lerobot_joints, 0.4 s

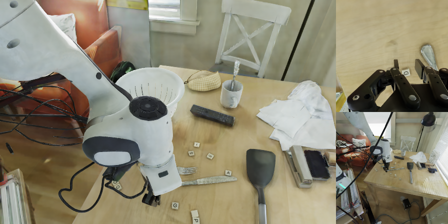R joints 24 18 -30 -145 23 160 28, 447 -82 53, 1 -1 -100, 81 59 0, 36. Camera 318 -369 680, 36 63 -69, 85 -53 -3
{"j1.pos": 24.1, "j2.pos": 17.6, "j3.pos": -30.3, "j4.pos": -145.2, "j5.pos": 23.5, "j6.pos": 159.5, "j7.pos": 27.7, "grip.pos": 41}

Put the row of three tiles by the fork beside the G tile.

{"j1.pos": 13.2, "j2.pos": 25.7, "j3.pos": -23.2, "j4.pos": -135.6, "j5.pos": 24.6, "j6.pos": 156.9, "j7.pos": 8.6, "grip.pos": 41}
